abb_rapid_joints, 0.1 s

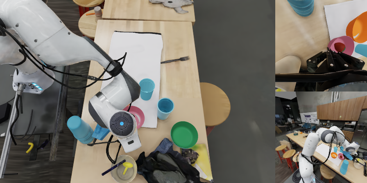R joints -30 24 -11 -112 19 127 -26, 463 -344 41, 0 23 -97, 45 87 21, 3. Camera 493 -591 902, 3 45 -89, 100 -7 0
MoveAbsJ [-29.7,24.3,-11.2,-112.3,18.7,127.2,-26.5], vmax, fine, tool0;
g_MoveTo 2.7;

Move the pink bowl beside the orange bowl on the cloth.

MoveAbsJ [-30.0,23.9,-10.6,-113.8,20.5,129.6,-27.6], vmax, fine, tool0;
g_MoveTo 0.4;
